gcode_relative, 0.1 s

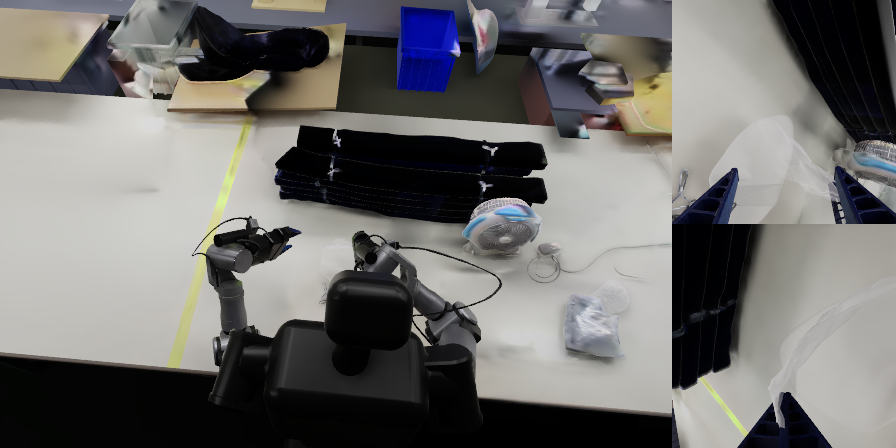R 474 -4 207, 66 19 -72, -69 -22 -69, 2. L 456 197 252, 65 -48 -59, 36 -49 80, 64. Camera -188 20 1343, 55 3 -84, 8 -100 1

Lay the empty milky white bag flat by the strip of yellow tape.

T1 G91 G1 X4.6 Y5.2 Z12.5 A0.0 B0.0 C0.0 S0.0
T2 G91 G1 X1.3 Y-8.6 Z3.3 A-4.1 B2.4 C2.1 S53.6
